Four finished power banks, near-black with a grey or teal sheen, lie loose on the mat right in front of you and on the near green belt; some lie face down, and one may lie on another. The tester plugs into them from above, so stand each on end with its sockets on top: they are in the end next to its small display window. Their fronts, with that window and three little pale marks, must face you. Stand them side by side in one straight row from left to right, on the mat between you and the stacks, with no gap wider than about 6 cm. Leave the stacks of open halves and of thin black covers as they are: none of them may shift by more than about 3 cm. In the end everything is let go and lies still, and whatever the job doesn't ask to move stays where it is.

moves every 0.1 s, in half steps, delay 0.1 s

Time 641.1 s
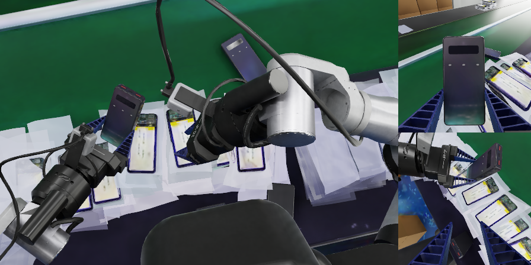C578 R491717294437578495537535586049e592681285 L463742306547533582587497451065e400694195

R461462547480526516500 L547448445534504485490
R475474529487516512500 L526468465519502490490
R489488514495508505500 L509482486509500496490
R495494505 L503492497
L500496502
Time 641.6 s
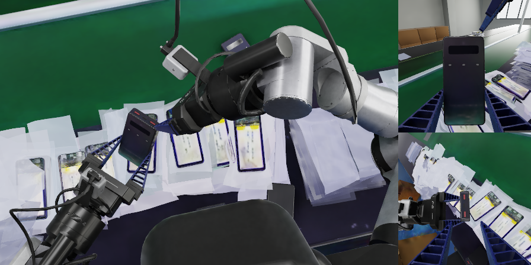C578 R484710302429570497546550573049e589682287 L472733295552511585585500447065e408698180

L500496502
L500496502
hold
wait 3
R484514497
R469526493
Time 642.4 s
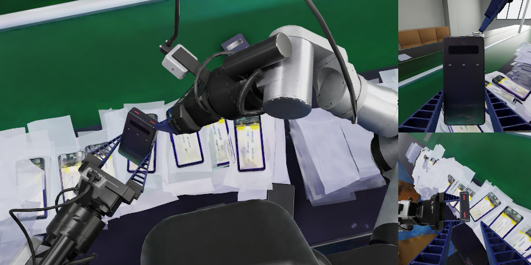C578 R483711302429570498546549574049e587682287 L472732296552510585585500448065e408698180

R461538493
R458542497
R464538498498498500493
R472530498498498500493
R487516503500502500460
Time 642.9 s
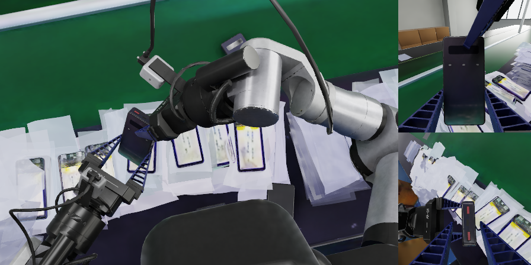C578 R473719301429570496545550574045e581686287 L472732296552510585585500448065e408698180

R498506502500502500460
R502502500498500500471
R502502498498500500481
R500502498498500500481 L500500500500502500531
R500500498500500500481 L498500500500502500531
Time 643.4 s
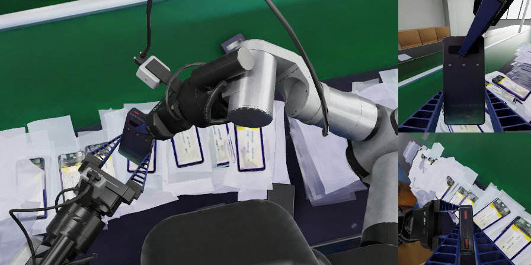C578 R472720301429570497546550574020e580687287 L472732296552510585585500448067e408697180

L485500476500500500525
L470500450498500500506
R507514479506490499490 L437498443
R513528458515480497490 L411498448
R523544425524470493490 L423504467
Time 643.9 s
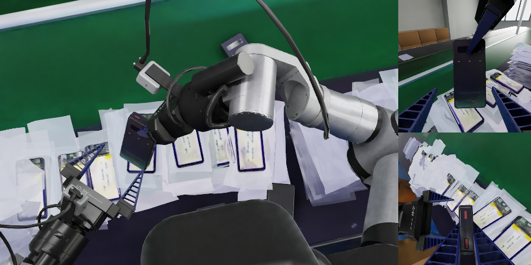C578 R474724296430571495541545579020e581688286 L460730286553509584585500447094e403688175

R529548406530462494490 L447506482
R532550392530456494490 L473502494
R531548396530456494490 L490504498
R531554396528456494490e512528472
R531560398528456494490e509532469
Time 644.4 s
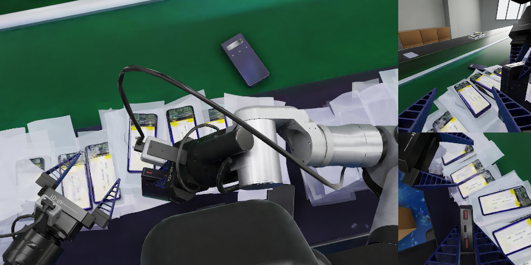C578 R482737272437577492508518598020e586693280 L454731284553510584585500447094e400681173

R524572411526456495490
R521584425523454497490
R513578458515470497505
R508568483507486497500
R500548498502494498500
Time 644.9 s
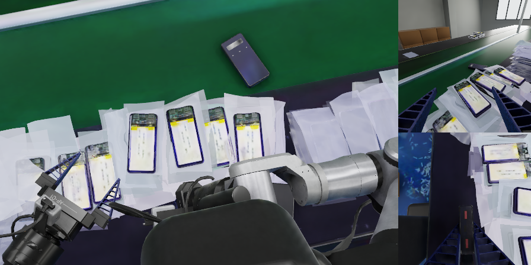C578 R486755258442580487478500597020e588698274 L454731283553510584585500447094e400681173

R501534496
R498516500
R498508500
R498502500502500502530
R500500500500500500530
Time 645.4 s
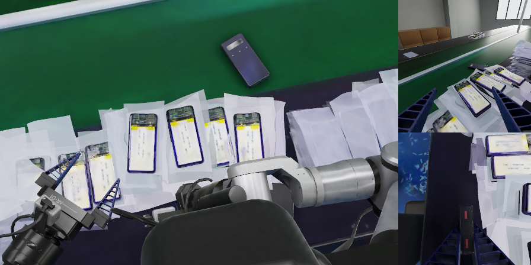C578 R486760258442580487477500597030e588700273 L453731283553510584585500447094e400681173

R502502498500500500520
hold
hold
hold
hold
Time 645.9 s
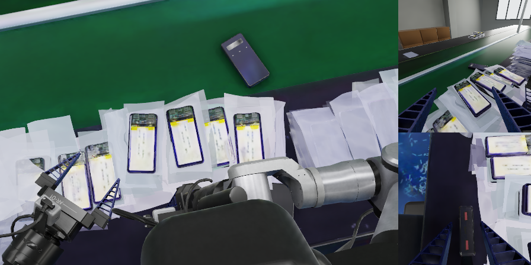C578 R486760258442581486477500597049e590699273 L453731283553510584585500447094e398679175

R518476504 L509494506491506496460
R535452508 L515486514480512489460
R555428529499514494540 L529470525470518485470
R572414543496526489540 L536466531461522483489
R571438575498532489535 L540462533458524485500
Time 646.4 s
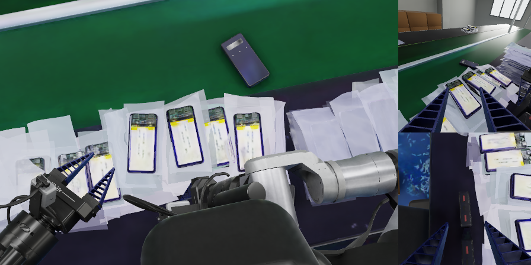C578 R498747262445583490487504599082e597691275 L458727287563522574577476441051e391670187

R568472601499536487516 L538464531456524486500
R562502616497540487506 L535466528461520489500
R533506573499524494500 L520478521475512494500
R533514571497524493500 L518478522476512497500
R522512548497518495500e505502495 L515486514478508497500
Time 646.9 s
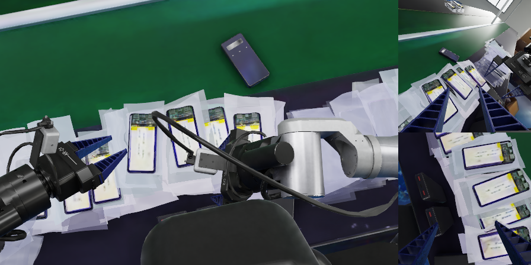C578 R511746283452588501514506599097e605681276 L466721293576537553564447444051e386652211

R530522576500526492500e501506494 L519474525474510498500
R538534597498536491500 L527472525458514495500
R547542619498544491500 L523472528468512497500
R543544618499542494500 L514482521480508500500
R543546618499542494500 L506494510492504500500
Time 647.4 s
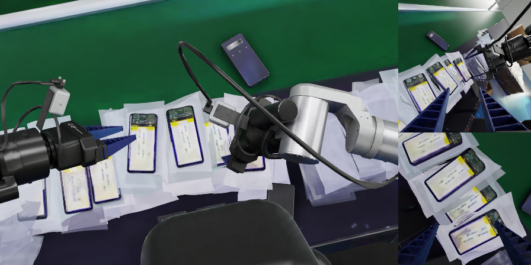C578 R520753305460591513541505591097e605682275 L470715298581545537558432455051e388646223

R541544620501542494500 L501498504
R543544620503544495500
R543542618503544497500
R544538614502542498500
R547532613504540499500e458522513
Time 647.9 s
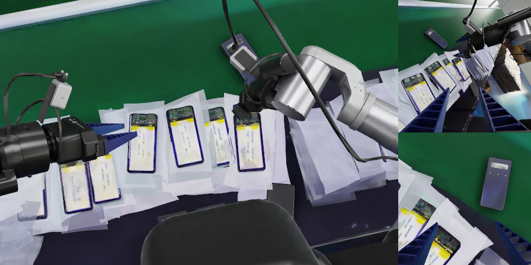C578 R532766338473592529575502567097e598686278 L471715298582546535558431456051e389645226

R537520582504528499500e467518509
R524510550502518500500
R509504525500510500500
R502500509
hold
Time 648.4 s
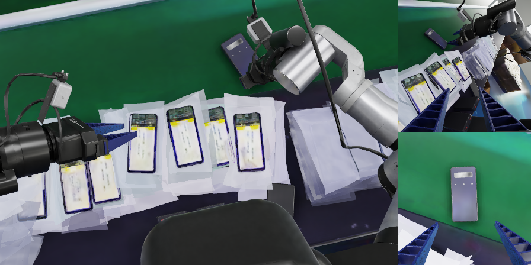C578 R538769350478591534584500555097e590689281 L471715298582546535558432456051e389645226

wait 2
R489526514500498500500
R478554526
R477574528
R481580531500500500500
R489564524500500500494
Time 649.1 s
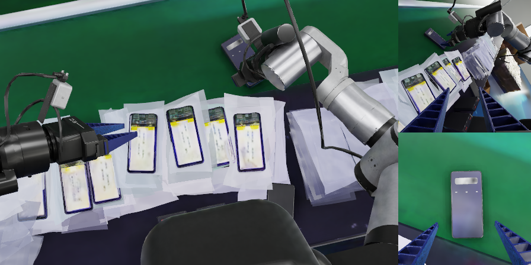C578 R533782357477591534583500556097e581692283 L471715298582546535558432455051e389645226

R494546517500502500494
R498522510500502500460
R500506500498500500460
R500498500500500500460
R500500500500500500460
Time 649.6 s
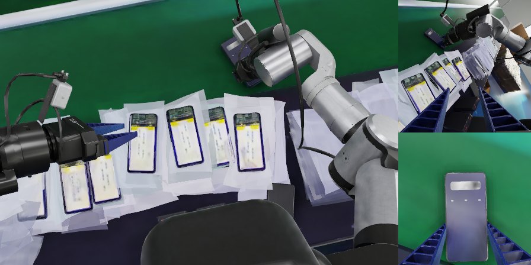C578 R532788358477591534583500556065e574694284 L471715298582546535558432455051e389645226

R500472500500500500460 L500500498502500500500
R500446502500500500460 L501500496504498499500
R490410498510486508490 L499500494504498499500
R481390485519476516490 L499502496506498499500
R466396458522472519490 L501500496506498499500
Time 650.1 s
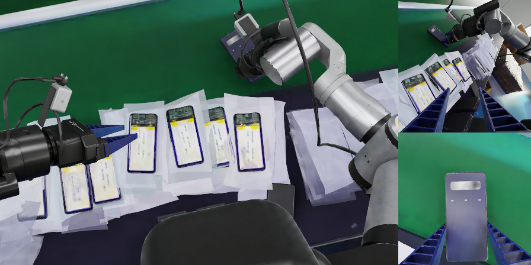C578 R531772357470588537578500562065e585692281 L471715298581544538558433453051e388646224

R449410435524470522490 L501502494504496499500
R438424421526468522490e572512436 L501500496507496497500
R439432417528470521490e558516433 L499500494505498497500
R434442410530472521490 L499500496504498499500
R434446408531474519490 L501500496506498499500
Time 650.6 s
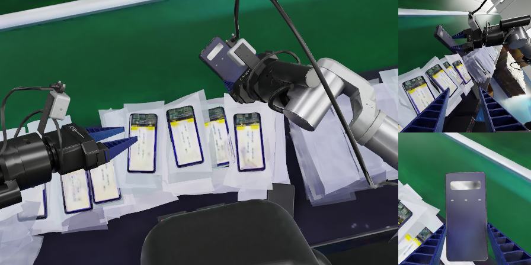C578 R517753338445569546560494580065e604693266 L471715297581542542558435451051e387647221

R433450403531474519490 L501502496504498499500
R433450405533474520490 L499502496504496499500
R433452405533478520490 L499500496506496499500
R431452403532478521490 L499500494504498499500
R435450406531480519490 L499500494504498499500
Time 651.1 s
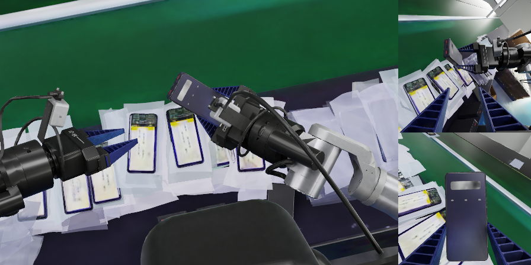C578 R502741317427547549545478587065e609698250 L471716296580539545559437450051e387649219

R441450413531484517490 L499500496506498499500
R455458437523488515490 L501502496506496499500
R473472457512492511490 L501502496504496499500
R488484481507498506490 L501500496
R493490492
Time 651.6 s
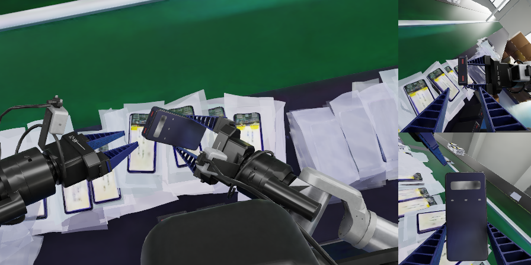C578 R491732301417527548538465585065e607704235 L471716295580536548560439448051e386650216

R498494500
R498492500
R498492500
R498492500
R498496500
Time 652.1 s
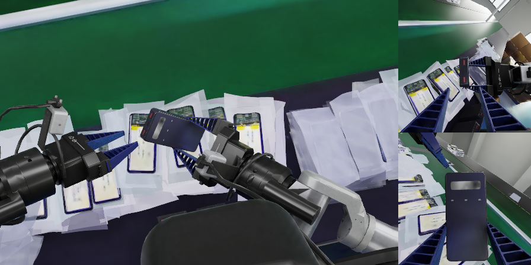C578 R491732301417527549538465585065e607705234 L471716295580536549560439448051e386650216

hold
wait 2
L517508508
L535516518
L550520525
L551522530
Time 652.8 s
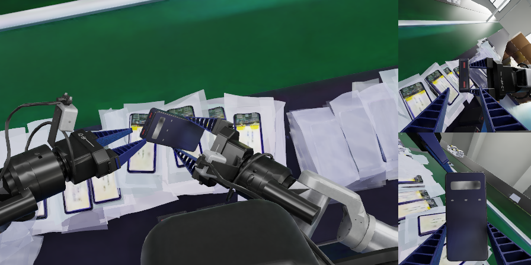C578 R491732301417527549539465585065e607705234 L476718297579536549560439448051e387653220

L541518526500502500492
L533516520500500500492
L516510512502500500460
L506502501500500500460
L498500502500500500471
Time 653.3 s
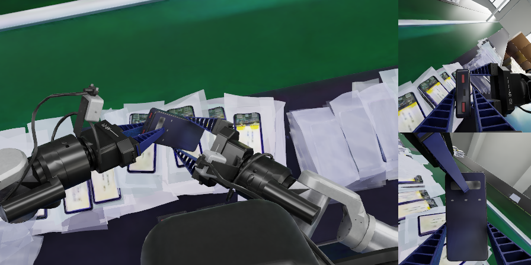C578 R491731301417526549539465585065e606705234 L484722302579536549560439448020e389660227

L500500500500500500481
R500500500500500500531 L500500500500500500481
R502500500500500500531 L500500500500500500481
R525494487498500498525
R549488472498500498507
